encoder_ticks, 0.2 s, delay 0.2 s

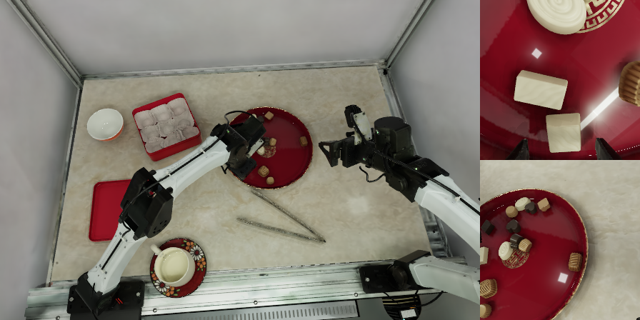R joints 19 74 50 -15 -10 7, 351 -248 183, 66 40 -63, 36 -91 -20, 90. L joints -48 144 125 -62 0 0, 354 16 26, 11 -11 -99, -74 -67 -1, 50. Camera -10 37 927, 40 -2 -92, -6 -100 0
2262,2892,2613,1874,1939,2130,90,1503,3682,3470,1338,2046,2048,50

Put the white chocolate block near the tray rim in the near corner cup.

2262,2892,2613,1874,1939,2130,90,1501,3697,3469,1361,2046,2041,44
